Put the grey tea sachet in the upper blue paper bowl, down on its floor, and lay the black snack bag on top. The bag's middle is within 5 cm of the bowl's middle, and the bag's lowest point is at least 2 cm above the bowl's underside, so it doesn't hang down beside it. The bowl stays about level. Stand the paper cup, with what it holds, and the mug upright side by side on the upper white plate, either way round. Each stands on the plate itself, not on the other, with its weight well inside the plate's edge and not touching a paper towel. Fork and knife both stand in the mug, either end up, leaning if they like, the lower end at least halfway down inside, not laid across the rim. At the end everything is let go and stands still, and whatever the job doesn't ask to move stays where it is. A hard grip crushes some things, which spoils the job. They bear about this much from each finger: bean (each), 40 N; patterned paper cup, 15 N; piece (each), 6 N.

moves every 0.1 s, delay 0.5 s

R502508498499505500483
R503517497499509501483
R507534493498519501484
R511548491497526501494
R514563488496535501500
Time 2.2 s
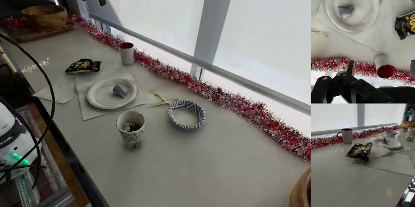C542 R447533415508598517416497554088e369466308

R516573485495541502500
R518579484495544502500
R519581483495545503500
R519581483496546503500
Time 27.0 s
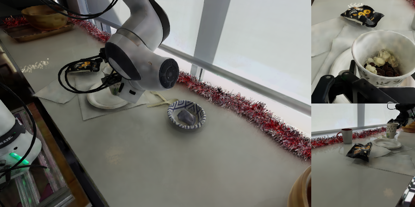C542 R460590392445547569578501563083e417470331

hold
hold
R499507499
R500514500
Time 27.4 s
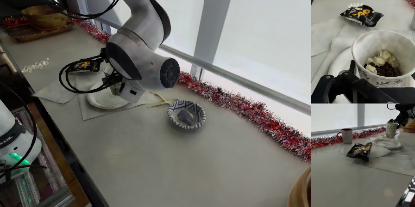C542 R461590392445548569578500563083e418470331

R500520500
R501525500
R501523500
R502520501
R503516501
R503514501
R503509502
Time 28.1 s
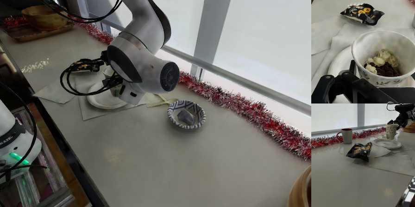C542 R460594391444547568578501563083e420472332

R503506502
R503503501
R503502501
R502502501
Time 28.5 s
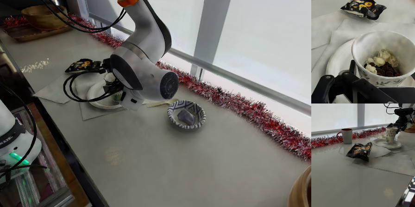C542 R460600391444547568577501563083e424474332

R502502501
R501502501
hold
hold
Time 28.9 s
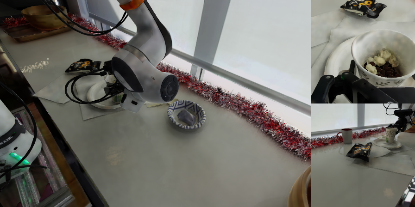C542 R461601391444547568577501563083e425474333

hold
hold
hold
hold
hold
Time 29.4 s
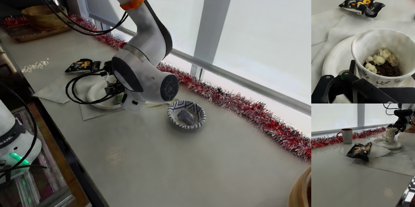C542 R461601392444547568578500563083e425474333

R499500499500500501505
R499500499500500501505
R499499500501500500505
hold
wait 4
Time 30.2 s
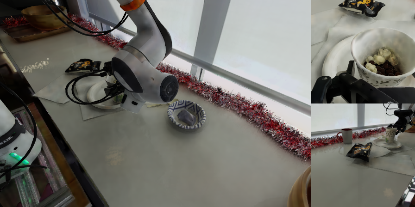C542 R461601392445547569578500563088e426475333

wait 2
R505493493
R510486486
R518477478
R523469471
R519465488494493496500
R513464508488487492500
R502469541481481486500
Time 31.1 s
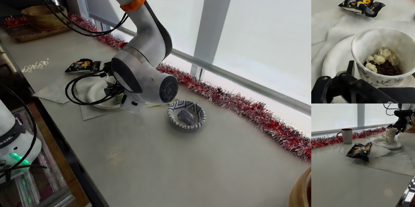C542 R461601391445547569578500562088e426475332

R493473567477476480500
R489481582476474475500
R488486587476474472500
R491490585479476470500
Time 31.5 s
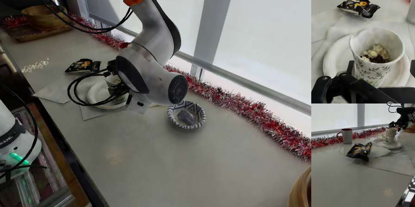C542 R468595387446548569578497563088e424473331

R496493581482477469500
R500496580486478468500
R503497582488478467500
R505501581491479469500
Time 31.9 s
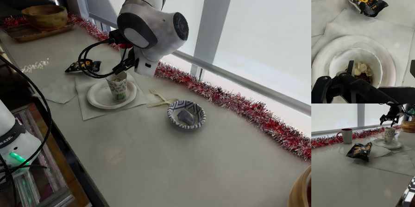C542 R466588407444569546560496580088e415470337

R506504582493480470500
R507506573496483475500
R509507565497485478500
R511506550499489483500
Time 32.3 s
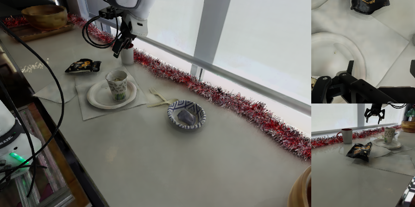C542 R460585433461590520535494593088e409470346

R512504539499493487500
R512502525500496491500
R512501516500499494500
R512500510500500496500
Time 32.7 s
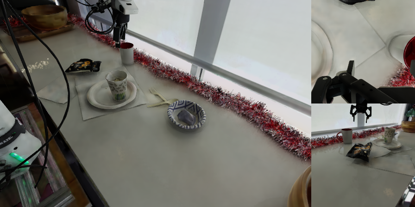C542 R457585455486599508511493599088e409472354

R511500507500501496500
R510500506500501497500
R509500506500501497500
R507500505
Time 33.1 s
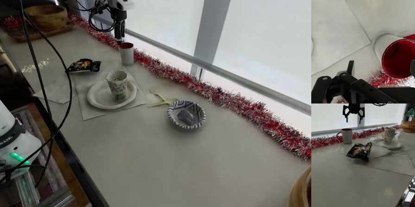C542 R457586464496600507501493600088e410475360

R505501504
R502501503
hold
hold
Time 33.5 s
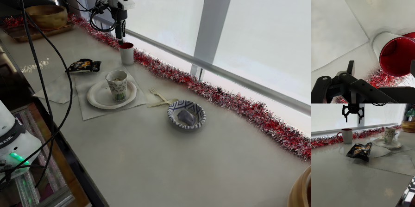C542 R458586465498600507501493600088e411476360

hold
hold
hold
hold
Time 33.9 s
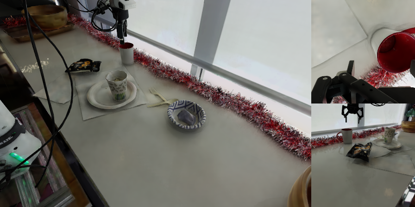C542 R460586467500600507502493600088e412476361

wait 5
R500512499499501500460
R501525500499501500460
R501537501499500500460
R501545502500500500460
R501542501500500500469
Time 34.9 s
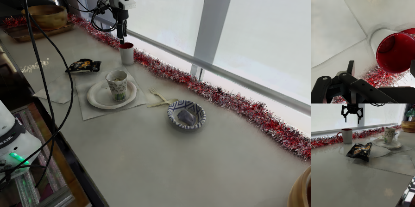C542 R460586467500600507501493600088e412477361

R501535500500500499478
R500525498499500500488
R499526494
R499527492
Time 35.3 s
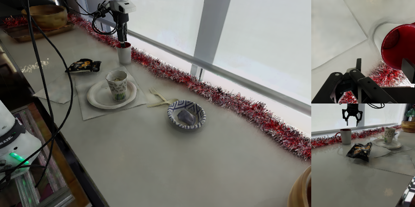C542 R460591467499600507502493600062e413478363

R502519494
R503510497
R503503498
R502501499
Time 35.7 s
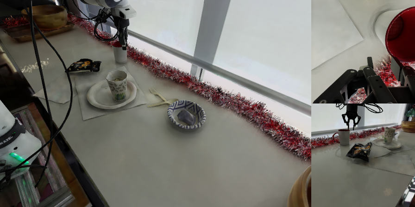C542 R460596469500600509502491600036e415480365

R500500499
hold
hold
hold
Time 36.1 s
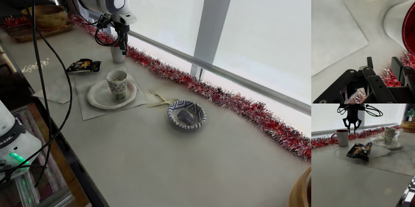C542 R460602468499600507502493600036e416482367

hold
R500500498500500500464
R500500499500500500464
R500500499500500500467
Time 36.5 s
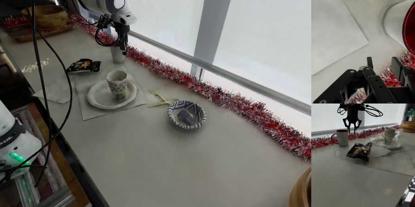C542 R460602468500600507502493600036e416482367

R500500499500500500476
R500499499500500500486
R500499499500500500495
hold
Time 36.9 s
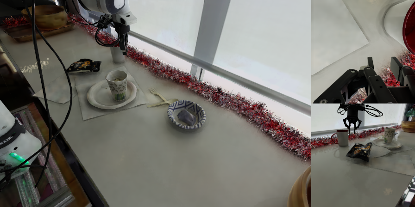C542 R460602468500600507502493600029e416482367

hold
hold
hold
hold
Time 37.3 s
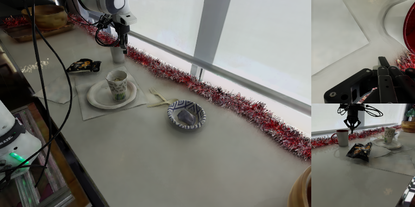C542 R460602468500600507502493600000e416482367

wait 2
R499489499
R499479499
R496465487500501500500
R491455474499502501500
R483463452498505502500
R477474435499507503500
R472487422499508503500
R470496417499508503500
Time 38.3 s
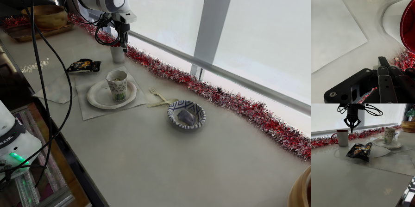C542 R461598468501600508502492600000e414479364

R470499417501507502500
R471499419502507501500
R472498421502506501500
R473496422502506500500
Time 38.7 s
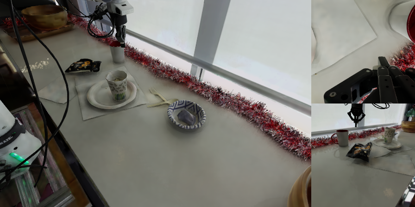C542 R459589457502600507506493600000e408473356

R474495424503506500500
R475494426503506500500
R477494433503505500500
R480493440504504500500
